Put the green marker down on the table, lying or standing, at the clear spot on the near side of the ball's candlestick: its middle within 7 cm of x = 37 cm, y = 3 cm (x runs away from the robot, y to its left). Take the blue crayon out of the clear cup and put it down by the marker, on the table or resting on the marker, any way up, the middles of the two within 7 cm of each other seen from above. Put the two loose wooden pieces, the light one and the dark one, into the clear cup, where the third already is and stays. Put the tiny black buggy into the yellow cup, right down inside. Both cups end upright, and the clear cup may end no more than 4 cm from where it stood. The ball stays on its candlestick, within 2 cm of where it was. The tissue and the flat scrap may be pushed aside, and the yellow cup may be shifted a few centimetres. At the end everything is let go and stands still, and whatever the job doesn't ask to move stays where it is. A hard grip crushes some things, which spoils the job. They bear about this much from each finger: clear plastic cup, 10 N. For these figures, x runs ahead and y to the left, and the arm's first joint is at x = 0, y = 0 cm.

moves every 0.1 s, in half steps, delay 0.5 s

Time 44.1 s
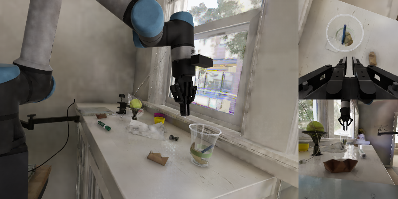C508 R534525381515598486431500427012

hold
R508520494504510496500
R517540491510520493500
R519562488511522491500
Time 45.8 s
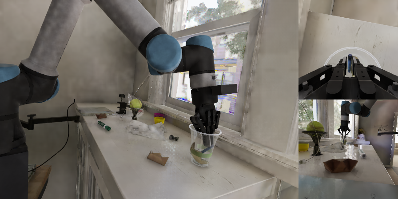C508 R550544371521597488424509436012

R500502500500500500494
R500502500500500500494
hold
hold
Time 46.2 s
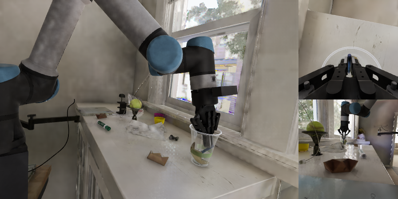C508 R549544371520597488424508436006

hold
hold
R497488500
R499474499
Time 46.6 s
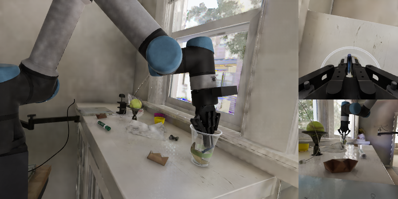C508 R550545371520597489424508436006

R500448497
R503434497
R504412496
R505404494
R505396494
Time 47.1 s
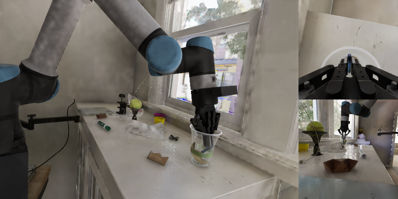C508 R549544371520597489424508436006

R505398494
R504414496
R504432496
R503462497
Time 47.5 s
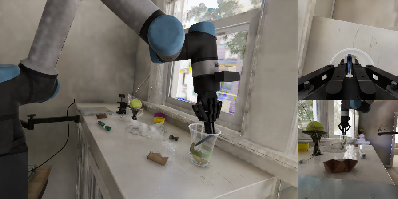C508 R549533371519597489424508436006

R503480497
R501492499
R501492499
R501492499
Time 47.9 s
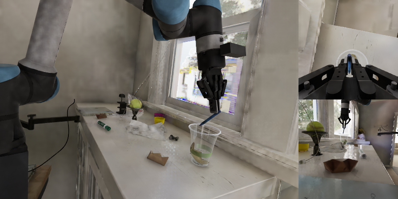C508 R550517370519597489424508436006

R501492499
R500494500
R500496500
hold
hold
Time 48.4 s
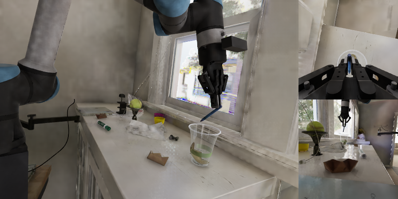C508 R550514369520597489424508436006

hold
R482496516502500504494
R462494533506500508494
R425498561510498512494
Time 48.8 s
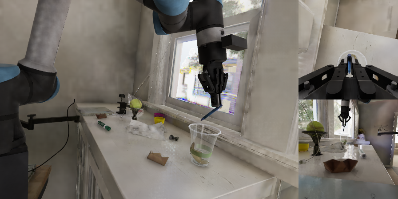C508 R550513369520597489424508436006

R403506576515498514494
R385520592519498518494
R383528594521500519494
R382540595524500525494
R382546593525500526494
R385554592527498527494
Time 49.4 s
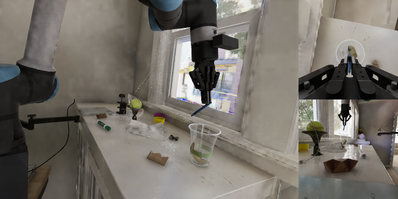C508 R541513376515599493424507436006

R385556592524498525494
R386560591522498523494
R385562590522500523494
R386566588524498525494
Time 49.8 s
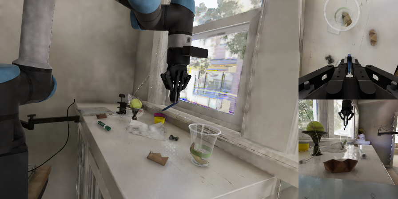C508 R521518393502600507423506436006

R388566589525498526494
R389570588528498529494
R389572585530498533494
R397576579522498526494
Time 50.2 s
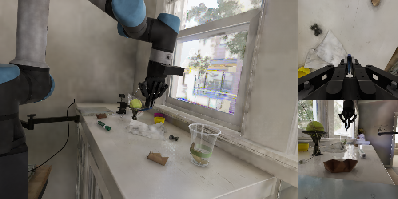C508 R500527409487597522423504436006

R405576573515498516494
R435568549507500510494
R459556530506500508494
R483542509
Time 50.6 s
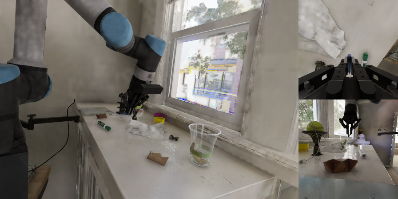C508 R480539425472588537423502436006

R487536505
R494522500
R494512500
R494504500499500501514
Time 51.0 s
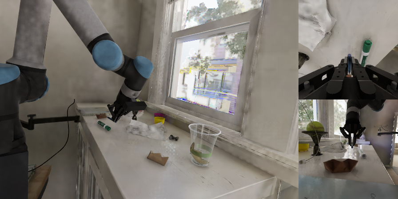C508 R466551437463581545423501436006

R494504500499500501510
R497504500500500500510
hold
hold
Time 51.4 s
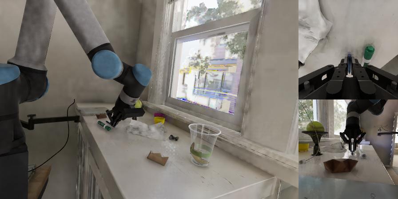C508 R465556438462580546423501436006

hold
hold
R500476500
R500454500497502500500
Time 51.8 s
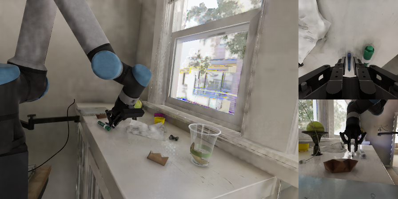C508 R464557438462580546423500436016

R491436516487522499520
R483434533479540499520
R468442555465566497519
R464452562459574497506
R471474546470556497500
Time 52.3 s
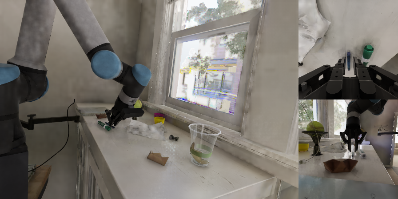C508 R464555438462580546423500436016

R467474554472554498500
R476484538480536498500
R460474561470556497500
R478482539481536497500
